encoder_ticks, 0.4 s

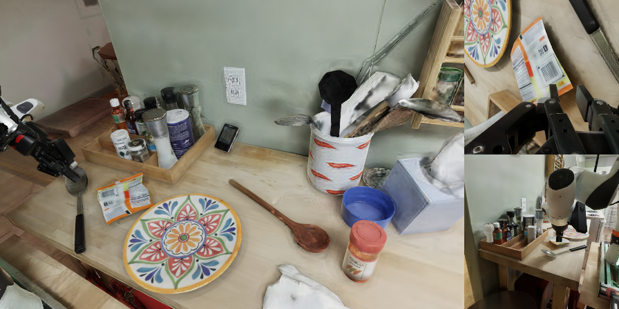R joints 10 -7 36 -155 -38 121 54, 295 120 91, 17 -65 -74, -25 70 -67, 25. Camera 38 -537 517, 68 44 -59, 49 -87 -9
2158,1966,2461,281,1620,3419,2662,25

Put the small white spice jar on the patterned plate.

2150,1809,2320,281,1889,3477,2606,70
